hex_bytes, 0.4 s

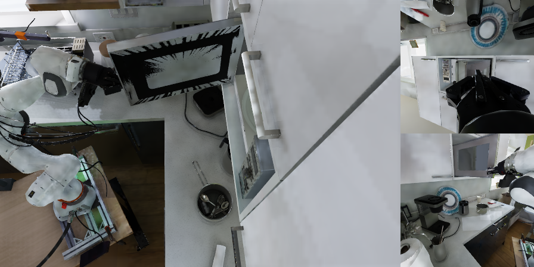R -237 751 579, 95 21 -22, 23 0 97, 0. Camera 1315, 1 89 46, 100 -1 0

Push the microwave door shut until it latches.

7B56119387CE7FD7E1FF9
